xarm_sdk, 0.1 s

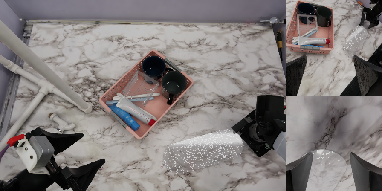R 256 -366 24, 14 -30 -94, -80 -60 7, 69. L 187 133 272, 68 -71 -20, -66 -71 27, 86. Camera 148 0 756, 34 1 -94, 2 -100 0
right.set_servo_cartesian([255.6, -365.9, 24.2, 175.8, -18.6, -51.7])
right.set_gripper_position(683)
left.set_servo_cartesian([187.3, 132.9, 272.0, 127.1, -70.5, 8.3])
left.set_gripper_position(850)

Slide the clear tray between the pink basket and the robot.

right.set_servo_cartesian([279.6, -367.5, 30.6, 180.5, -22.1, -54.5])
right.set_gripper_position(687)
